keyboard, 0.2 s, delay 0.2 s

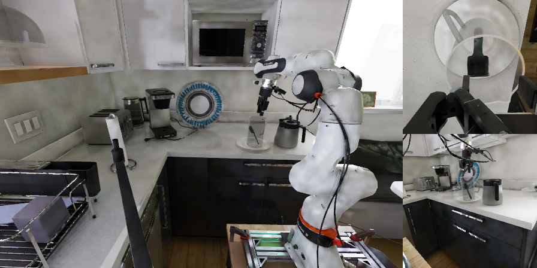R 384 321 1139, -13 99 1, -3 1 -100, 63. Camera 559, 0 38 92, 100 0 0

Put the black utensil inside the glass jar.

> a1 r6 s12 z25
